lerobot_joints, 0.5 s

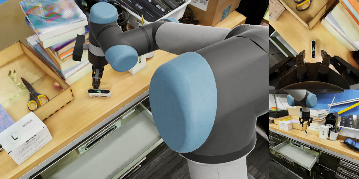R joints -191 -59 92 -127 -81 -61, 689 37 445, 11 13 -99, 77 -64 0, 52. Camera 129 301 1176, 48 -37 -80, -61 -79 0
{"j1.pos": -191.3, "j2.pos": -59.5, "j3.pos": 91.6, "j4.pos": -127.1, "j5.pos": -81.4, "j6.pos": -61.5, "grip.pos": 61}

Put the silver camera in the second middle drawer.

{"j1.pos": -191.3, "j2.pos": -55.8, "j3.pos": 93.8, "j4.pos": -132.9, "j5.pos": -81.4, "j6.pos": -61.0, "grip.pos": 61}
